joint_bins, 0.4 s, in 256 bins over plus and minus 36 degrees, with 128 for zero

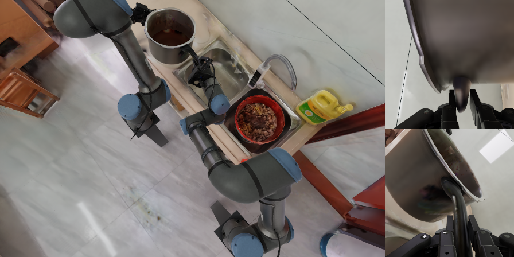R joints -17 -130 -92 24 87 -47, 390 368 960, 33 89 -31, 72 -3 69, 20. L joints -7 -117 -101 -143 26 -93, 418 739 923, 84 -54 1, -2 -4 -100, 19. Camera 27 -29 1819, 14 17 -97, 76 -65 0

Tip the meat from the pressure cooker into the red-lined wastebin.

126 114 137 137 135 125 1 132 123 128 133 126 132 0
